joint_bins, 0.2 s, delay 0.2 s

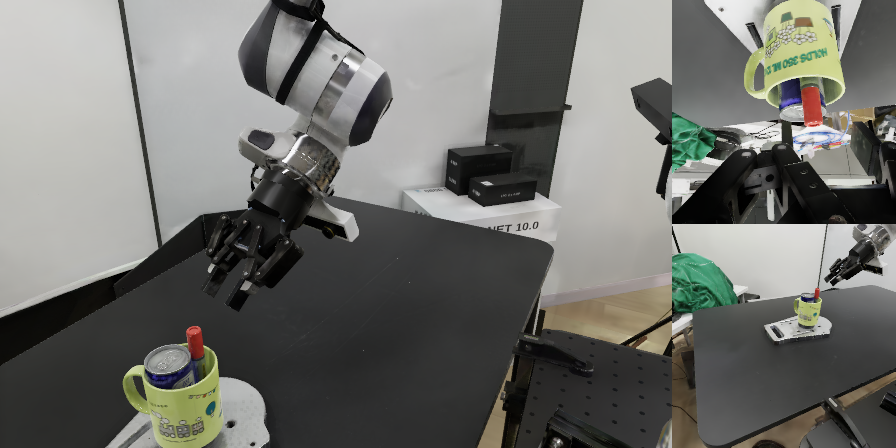R joints -44 21 21 -128 53 124 -137, 512 -45 202, 18 72 -66, -96 28 4, 46. Camera 155 371 540, 40 -82 -42, -90 -44 0

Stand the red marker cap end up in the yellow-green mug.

128 128 129 128 128 128 128 132
